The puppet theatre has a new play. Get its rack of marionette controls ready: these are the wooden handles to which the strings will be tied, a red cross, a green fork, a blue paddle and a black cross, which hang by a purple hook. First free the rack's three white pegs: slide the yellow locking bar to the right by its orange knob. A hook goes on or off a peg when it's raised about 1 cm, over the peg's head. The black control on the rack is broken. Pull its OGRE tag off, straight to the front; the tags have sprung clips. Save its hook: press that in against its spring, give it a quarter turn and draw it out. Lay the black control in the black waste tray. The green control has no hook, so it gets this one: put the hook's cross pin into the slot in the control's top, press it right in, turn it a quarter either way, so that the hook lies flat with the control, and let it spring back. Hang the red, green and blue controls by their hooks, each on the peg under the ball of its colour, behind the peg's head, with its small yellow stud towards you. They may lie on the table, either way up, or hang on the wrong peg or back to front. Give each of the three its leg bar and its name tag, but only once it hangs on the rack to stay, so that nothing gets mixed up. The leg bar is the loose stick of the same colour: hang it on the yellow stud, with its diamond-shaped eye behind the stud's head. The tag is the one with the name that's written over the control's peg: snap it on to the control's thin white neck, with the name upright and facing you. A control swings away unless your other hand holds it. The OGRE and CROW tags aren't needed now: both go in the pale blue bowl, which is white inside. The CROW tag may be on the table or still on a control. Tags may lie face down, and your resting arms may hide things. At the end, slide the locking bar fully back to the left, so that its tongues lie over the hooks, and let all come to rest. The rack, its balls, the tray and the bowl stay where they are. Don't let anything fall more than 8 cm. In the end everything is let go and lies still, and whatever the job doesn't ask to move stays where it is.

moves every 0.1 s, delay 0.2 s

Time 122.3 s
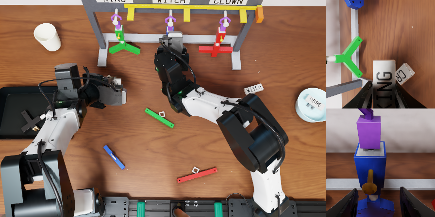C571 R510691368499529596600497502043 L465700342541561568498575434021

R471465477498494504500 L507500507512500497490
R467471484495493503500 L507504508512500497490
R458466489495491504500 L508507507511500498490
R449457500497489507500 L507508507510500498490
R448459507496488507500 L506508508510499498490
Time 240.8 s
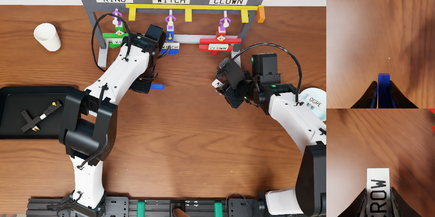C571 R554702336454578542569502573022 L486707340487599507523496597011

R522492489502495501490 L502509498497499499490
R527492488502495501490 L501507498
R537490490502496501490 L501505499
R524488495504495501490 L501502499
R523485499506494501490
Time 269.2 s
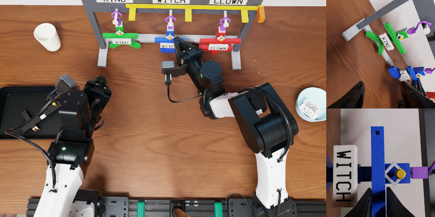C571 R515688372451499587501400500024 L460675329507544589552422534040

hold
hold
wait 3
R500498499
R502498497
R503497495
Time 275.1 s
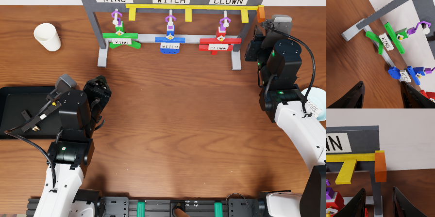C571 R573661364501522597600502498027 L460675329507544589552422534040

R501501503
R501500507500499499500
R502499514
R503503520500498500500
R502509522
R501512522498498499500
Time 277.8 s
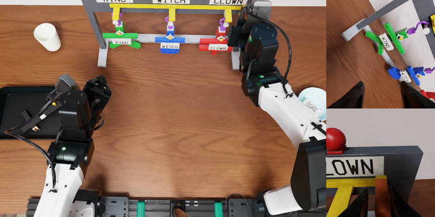C571 R561658374501519598600502499022 L460675329507544589552422534040

R501505476
R501503464498499500509
R502500460498499500509
R503499463499500500505
R505503474
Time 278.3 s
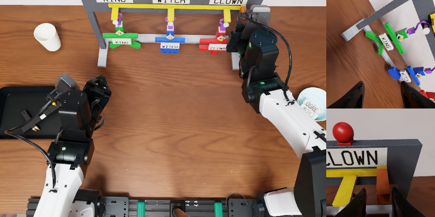C571 R560657367499520598600502501030 L460675329507544589552422534040

R506508477498502499500
R507511478497502499500
R508511478497502499500
R509508480498503499500
R509509482498503499500
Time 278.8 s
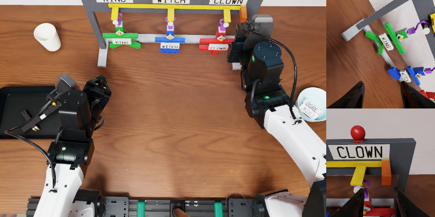C571 R559655359497518598600502503030 L460675329507544589552422534040

R508510483497503499500
R509511484497504499500
R509510484498504499500
R510510486498504499500
R510512488497504499500
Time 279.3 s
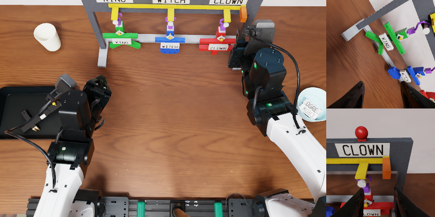C571 R558654355496518598600502503030 L460675329507544589552422534040

R510512491497503499500
R510513492497503499500
R510513492497503499500
R510513492497503499500
R508509494498503499500
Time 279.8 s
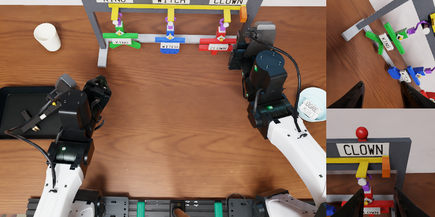C571 R559654354497519598600502503030 L460675329507544589552422534040

R506504497
R504502499
R503501500
R502501500
hold
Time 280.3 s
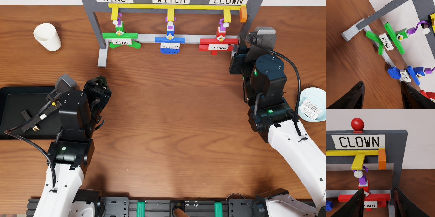C571 R560656352499520598600501501030 L460675329507544589552422534040

hold
hold
hold
hold
hold
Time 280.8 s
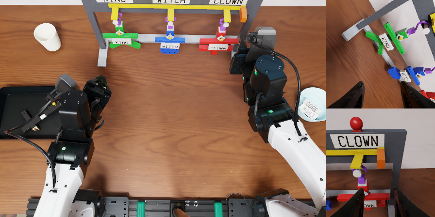C571 R560656352499521598600501501030 L460675329507544589552422534040

hold
hold
hold
hold
hold
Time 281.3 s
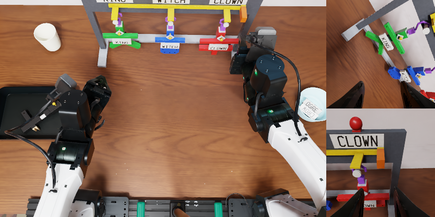C571 R561656352499521598600501501030 L460674329507544589552422534040

hold
hold
hold
hold
hold
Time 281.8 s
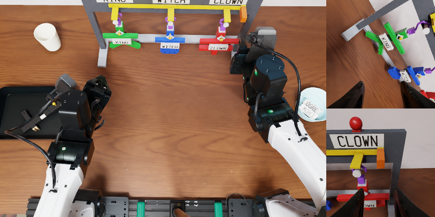C571 R561656352499521598600501501030 L460674329507544589552422534040

done
